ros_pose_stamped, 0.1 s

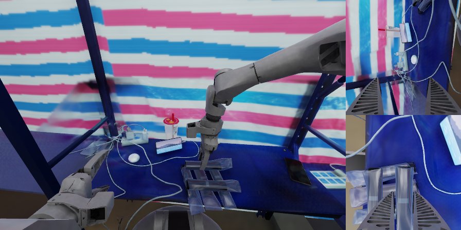R 241 -110 67, 1 8 -100, 100 -4 1, 48. L 108 260 173, 93 0 -38, -38 3 -93, 119. Base. Camera -241 25 565, 89 0 -45, 0 -100 0
right_pose: {position: {x: 0.2411, y: -0.1101, z: 0.0669}, orientation: {x: -0.720, y: -0.693, z: -0.032, w: 0.027}}
right_gripper: {position: 0.0483}
left_pose: {position: {x: 0.1076, y: 0.2596, z: 0.1731}, orientation: {x: -0.580, y: 0.594, z: -0.388, w: 0.400}}
left_gripper: {position: 0.1191}
base: {forward: 0.0000, left: 0.0000, turn_left: 0.000}

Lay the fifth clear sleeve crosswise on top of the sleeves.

right_pose: {position: {x: 0.2402, y: -0.1056, z: 0.0543}, orientation: {x: -0.720, y: -0.693, z: -0.031, w: 0.027}}
right_gripper: {position: 0.0042}
left_pose: {position: {x: 0.1075, y: 0.2597, z: 0.1734}, orientation: {x: -0.580, y: 0.594, z: -0.389, w: 0.400}}
base: {forward: -0.0001, left: -0.0002, turn_left: 0.000}
